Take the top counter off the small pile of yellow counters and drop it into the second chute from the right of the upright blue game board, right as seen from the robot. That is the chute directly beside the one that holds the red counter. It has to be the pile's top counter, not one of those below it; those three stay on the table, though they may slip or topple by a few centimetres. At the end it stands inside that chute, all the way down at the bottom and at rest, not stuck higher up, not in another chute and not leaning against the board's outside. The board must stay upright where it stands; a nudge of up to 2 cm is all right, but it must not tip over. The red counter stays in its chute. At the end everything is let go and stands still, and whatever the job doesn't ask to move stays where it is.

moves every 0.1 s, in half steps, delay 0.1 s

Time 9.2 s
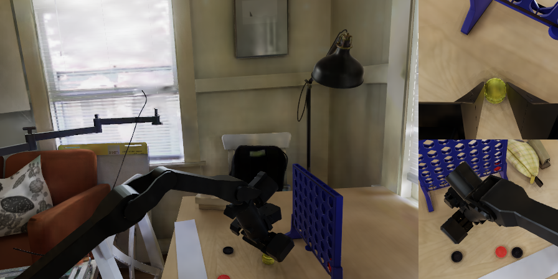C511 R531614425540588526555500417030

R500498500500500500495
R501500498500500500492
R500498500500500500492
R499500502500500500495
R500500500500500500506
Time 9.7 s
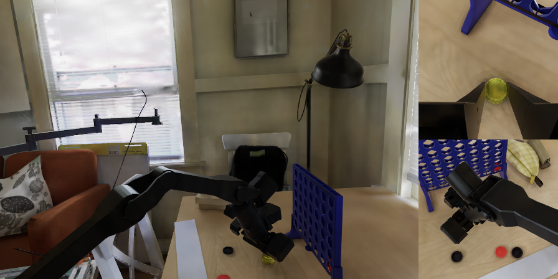C511 R531614425539588526555500417027

hold
hold
R500488500
R500476500
R500468500
R500474500
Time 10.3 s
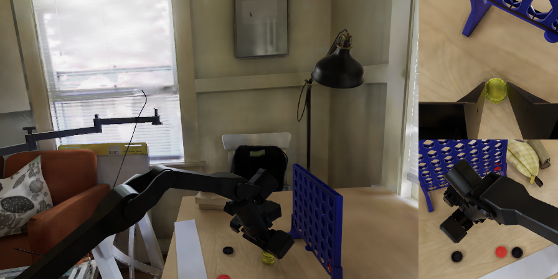C511 R531611425539588526555500417027

R499490502
hold
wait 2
R500504500
R500508500
R500510500
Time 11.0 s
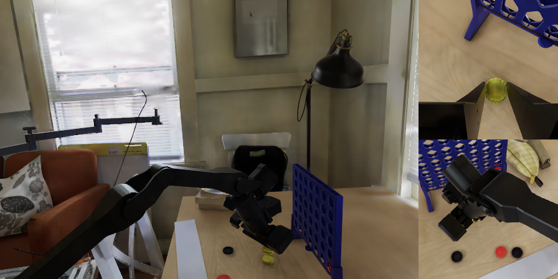C511 R531609425540588526555500417027

R500512497
R501510498
R500510500
R502508501
R500508500
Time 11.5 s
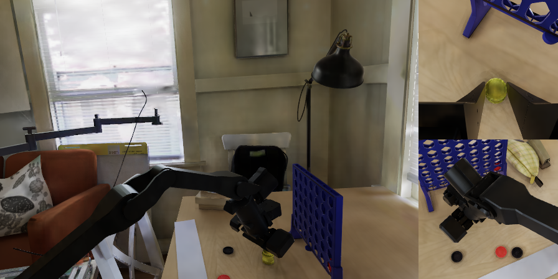C511 R531612425539588526555500417027

R500508500
R500510500
R500510500
R500506500500500500517
R500502500500500500517
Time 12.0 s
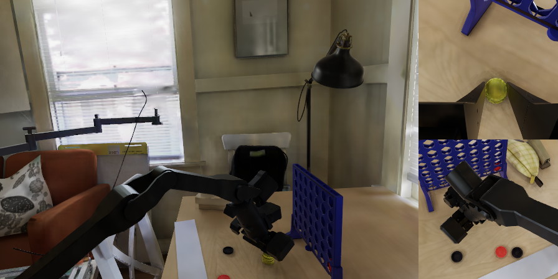C511 R531613425539588526555500417031

R500500500500500500510
hold
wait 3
R500498500
R500496500
R500496500
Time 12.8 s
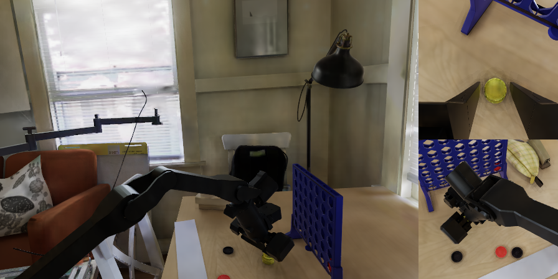C511 R531614425539588526555500417043

hold
hold
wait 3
R500496500501500498495
R500498500500500500495
R500502500500500500492
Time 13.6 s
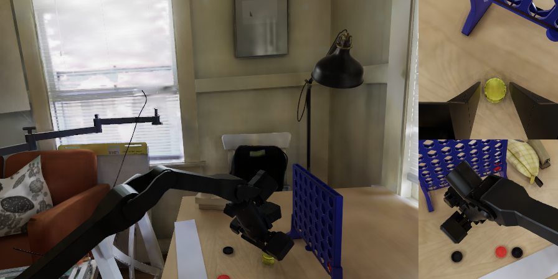C511 R531613425540588526555500417035

R500500500500500500492
R498504499500500500492
R500502500500500500492
R500500500500500500495
R500500500500500500492
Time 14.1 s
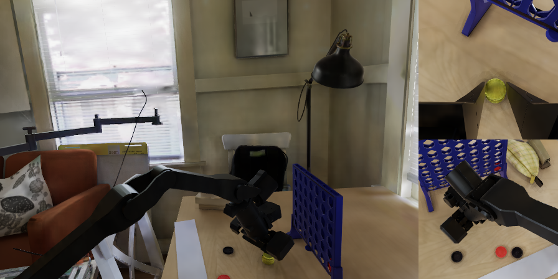C511 R531613425540588526555500417028

R500500500500500500495
R500502500500500500495
R500488500500500500506
R498474499
R500468500
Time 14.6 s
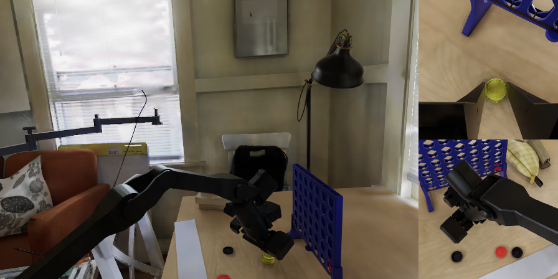C511 R530611425539588526555500417027

R502474501
R502486501
hold
hold
hold
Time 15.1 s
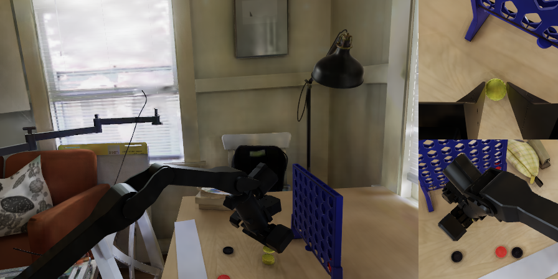C511 R531608425540588526555500417027

hold
R504498501501500496500
R510496503502500491500
R516492505503500490500
R521488506504502485500
R524484508506502482500
R528484506506502479500
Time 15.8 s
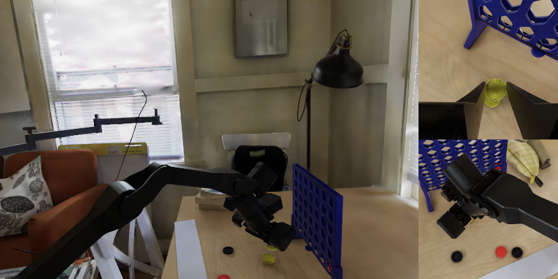C511 R535606426549583528554496416027

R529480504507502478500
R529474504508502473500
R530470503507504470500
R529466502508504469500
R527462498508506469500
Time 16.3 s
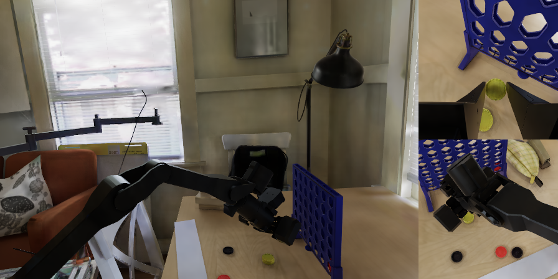C511 R542601427565569531552490415021

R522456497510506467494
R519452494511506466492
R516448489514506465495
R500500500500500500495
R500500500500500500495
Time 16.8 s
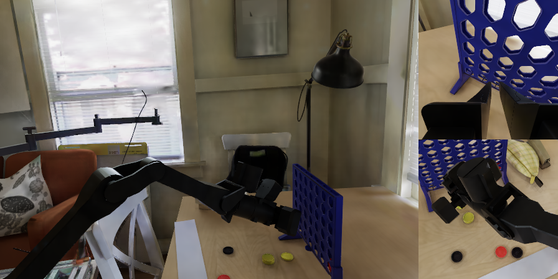C511 R547590427582546533545485412006

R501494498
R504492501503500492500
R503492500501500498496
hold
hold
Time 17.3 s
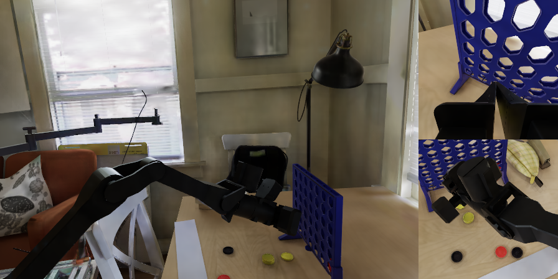C511 R547591427582547533545485412000

hold
hold
R497512500499502504540
R493526500499502512540
R492528501499502514540
R493526500499502514530
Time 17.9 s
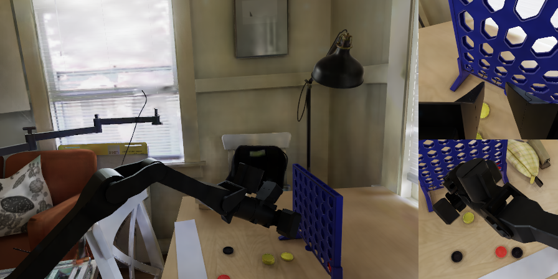C511 R546595426579552532544486411049

R492526501500502513511
R493526500500502513505
R494526501500502513500
R496524502500502513500
R494526501499502512500
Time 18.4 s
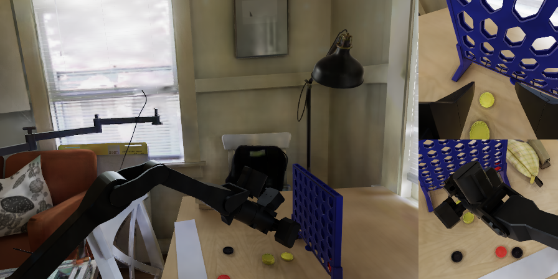C511 R544600426574560530544491411058

R497514500500500507500
R496512502500500507500
R497514500500502507500
R497516500498502509500
R497518500498500509500
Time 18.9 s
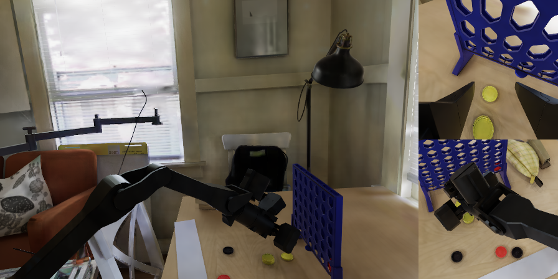C511 R543605426570566529544494410058

R496514502500500507500
R502510501501502506500
R505508504501502506500
R505508504
R502508504499500504500
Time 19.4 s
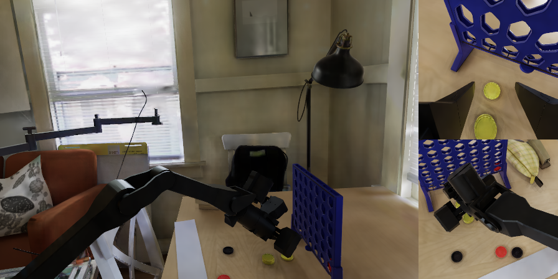C511 R543608427566570528543496410058

R503510502
R503508502501500506500
R503508502
R503508502501502506500
R503508502
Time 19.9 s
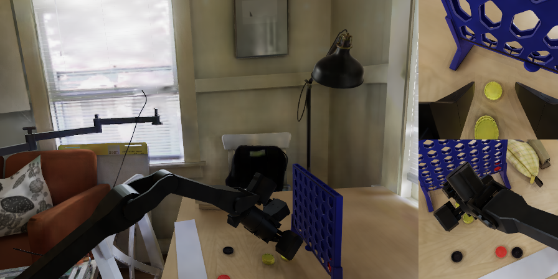C511 R544611427563572528543497410058

R503506502499500504500
R503506502
R502508504499500504500
R502508501499502504500
R502504501
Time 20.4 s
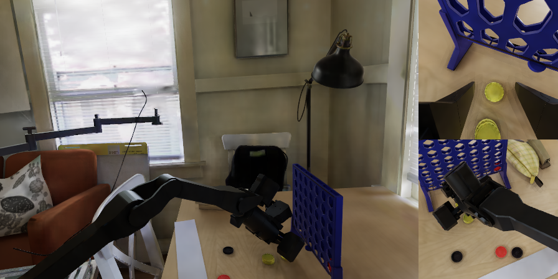C511 R544613428561575527543498410058

hold
hold
hold
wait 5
R500504500502500501495
R500508500502498501495
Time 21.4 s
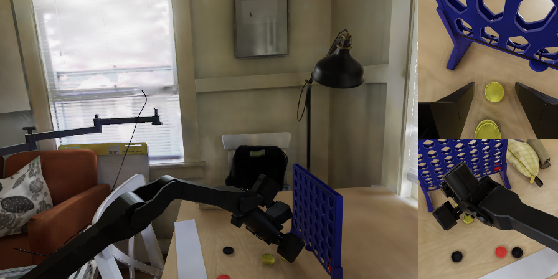C511 R544613428560575527542499409058

R501508498500500500495
R498512499
R498512499
R498510499500498503500
R500508500502500501493
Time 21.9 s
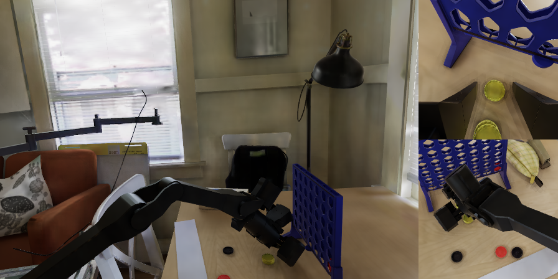C511 R544615428560575527542499409051

R501510498500500500495
R500512500
R501508498
R501504498
hold
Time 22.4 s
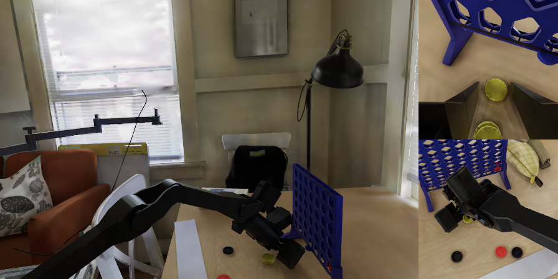C511 R544617428559576528543500410045

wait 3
R501500498500500500495
R500502500500500500495
R500502500500500500492
R498502499500500500492
R498502499500500500492
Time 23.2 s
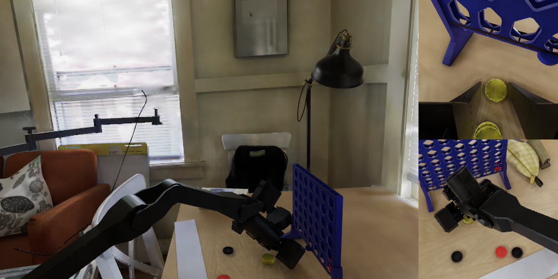C511 R544617428559575528543500410034

R500502500500500500492
R500502500500500500495
R500500500500500500492
R498502499500500500492
R500498500500500500495
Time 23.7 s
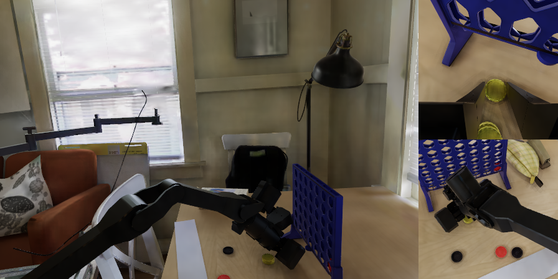C511 R544617428559575528543500410027

R500500500500500500506
hold
hold
R494490498
R489480494
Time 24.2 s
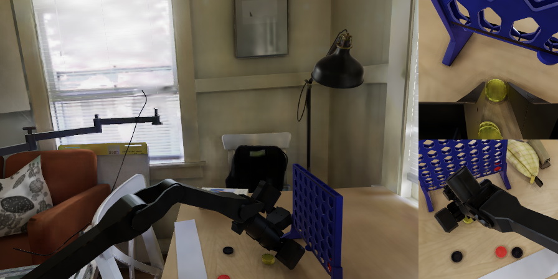C511 R544617428559575528543500410027

R490476493
R488474493
R483476492
R480478493
R480478490
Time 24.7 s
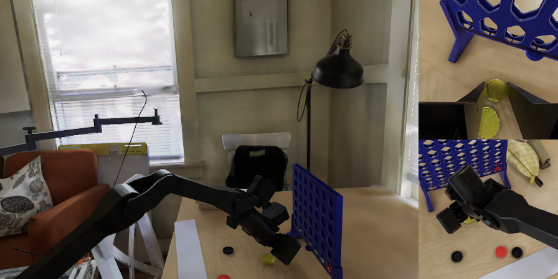C511 R540612426559576528543500410027

R480478490
R488486493
R496492499
hold
hold
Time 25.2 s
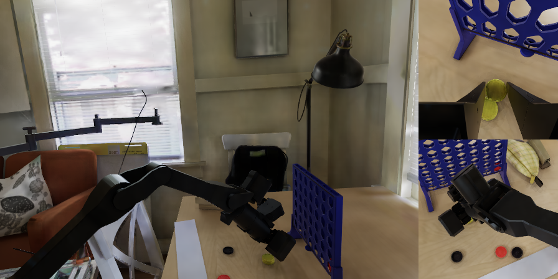C511 R537609424559576528543500410027

hold
R502496501
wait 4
R500498500
R504494501501500496500
R510488500502500491500
R514484501502500487500
R518478499503502482500
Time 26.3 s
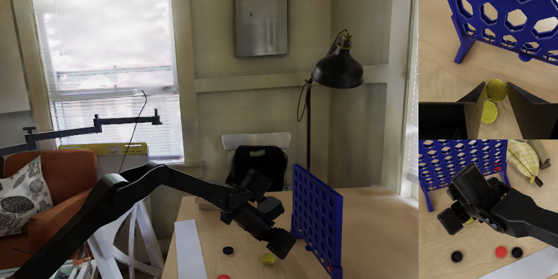C511 R539607425563572529543499410027

R520470500505502476500
R522464497506502472500
R522460494507504470500
R519452492507504468500
R516444489508506466500
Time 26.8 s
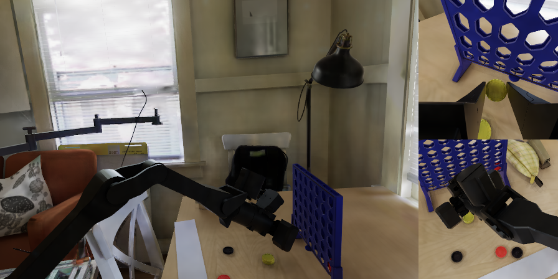C511 R545597425579553531540494408027

R514440485508506466500
R509436482509508464500
R502434477509508462500
R498432473510510463500
R491430468510510463500
